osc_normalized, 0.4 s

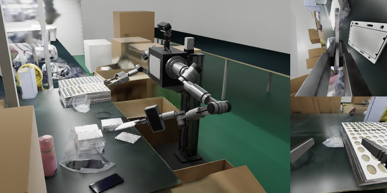R 446 -399 193, 94 0 -33, 1 -100 1, 92. L 392 262 115, 71 -59 -38, -28 26 -93, 5. Base. Camera 835 1760 868, -30 -89 -34, -95 32 0

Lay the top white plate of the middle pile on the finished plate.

[0.000, 0.000, 0.000, 0.000, 0.000, 0.000, -1.00, 0.087, 0.053, -0.094, 0.124, 0.189, -0.158, 1.00, 0.001, 0.000, -0.003]
